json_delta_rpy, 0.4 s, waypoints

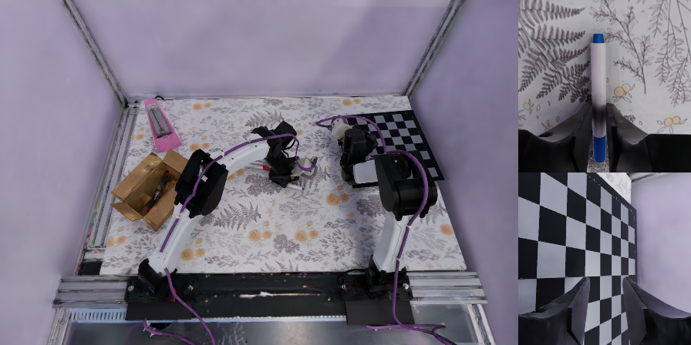R 479 -356 82, 86 -41 -32, 6 -53 85, 34. L 344 -69 21, -17 -50 -85, -95 30 1, 12. Camera -169 14 958, 51 1 -86, 0 -100 -1

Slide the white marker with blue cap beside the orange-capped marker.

{"right": {"position": {"x": -0.1, "y": 0.0, "z": -0.1}, "rotation": {"roll": 0.1, "pitch": 0.1, "yaw": -0.1}}, "left": {"position": {"x": 11.1, "y": 36.2, "z": 26.6}, "rotation": {"roll": 0.0, "pitch": -0.1, "yaw": -0.7}, "grip": 0.10}}
